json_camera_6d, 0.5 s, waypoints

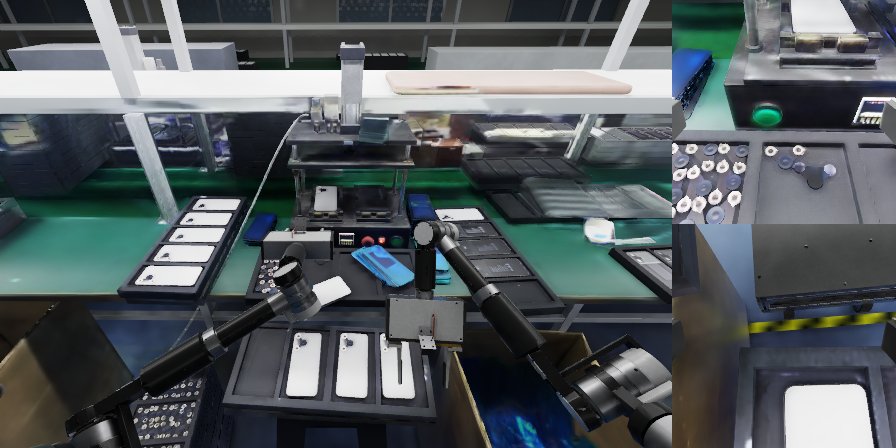R 174 311 644, -3 100 -3, -100 -3 9, 82. L -82 20 836, 1 -22 97, 100 0 -1, 82. Base. Head 0 36. Camera 672, 0 -82 -58
{"right": {"position": [0.174, 0.311, 0.644], "rotation": [-0.090, -0.028, -0.996, -0.995, -0.027, 0.091], "gripper": 0.082}, "left": {"position": [-0.082, 0.020, 0.836], "rotation": [-0.004, -0.975, -0.224, 1.000, -0.002, -0.008], "gripper": 0.082}, "base": [0.000, 0.000, 0.000], "head": [0.000, 0.620]}

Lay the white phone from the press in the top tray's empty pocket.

{"right": {"position": [0.174, 0.311, 0.644], "rotation": [-0.091, -0.028, -0.995, -0.995, -0.027, 0.091], "gripper": 0.082}, "left": {"position": [-0.082, 0.020, 0.836], "rotation": [-0.004, -0.975, -0.224, 1.000, -0.002, -0.009], "gripper": 0.082}, "base": [0.023, -0.008, 0.000], "head": [0.000, 0.620]}
